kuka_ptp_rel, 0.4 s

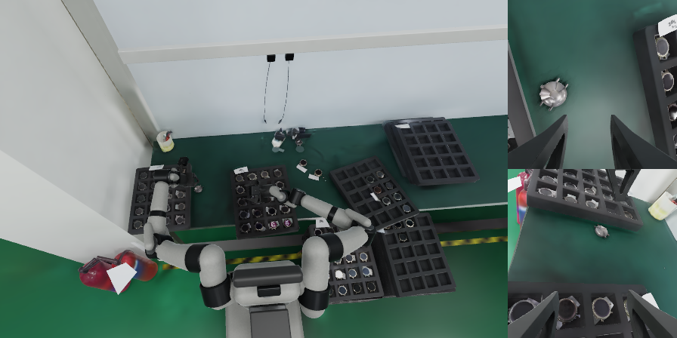R joints -37 51 -57 -117 17 4 -27, 427 35 167, 24 85 -46, 93 -6 37, 57. L joints -33 49 -14 -85 57 73 -23, 531 292 126, 31 -43 -85, -22 -90 38, 36. Camera -90 33 1316, 49 -3 -87, -9 -100 -1

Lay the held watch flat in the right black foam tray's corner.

R: GRIP(58.0)
L: PTP_REL {A1 -7.48, A2 0.09, A3 -12.70, A4 4.96, A5 -20.72, A6 -10.43, A7 -22.40}
L: GRIP(54.0)
